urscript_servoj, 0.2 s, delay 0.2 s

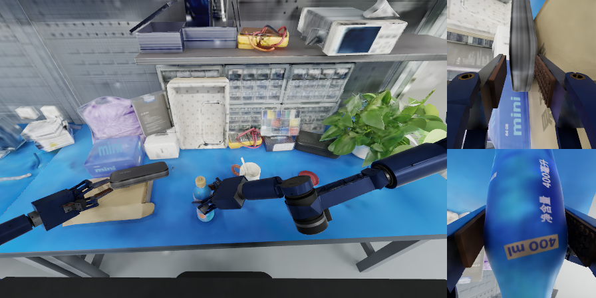R joints -17 64 -114 -159 -40 67, 352 77 122, 33 69 -64, -91 42 0, 58. L joints 74 -3 -129 -86 -57 95, 399 417 109, 80 -51 -32, -39 -3 -92, 29. Torso joints 28. Base. Camera 19 0 644, 73 1 -68, 0 -100 0
servoj([-0.3002, 1.1215, -1.9828, -2.7713, -0.6947, 1.1641]) # right
rq_move(59) # right
servoj([1.2867, -0.0542, -2.2476, -1.4976, -0.9935, 1.6536]) # left
rq_move(157) # left
set_torso([0.028])
set_base([0.000, 0.000, 0.0000])

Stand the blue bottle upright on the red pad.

servoj([-0.2324, 1.0610, -2.0483, -2.6924, -0.6966, 1.1620]) # right
rq_move(197) # right
servoj([1.3351, -0.0564, -2.1030, -1.2771, -1.0650, 1.4403]) # left
rq_move(255) # left
set_base([0.000, 0.000, -0.0002])
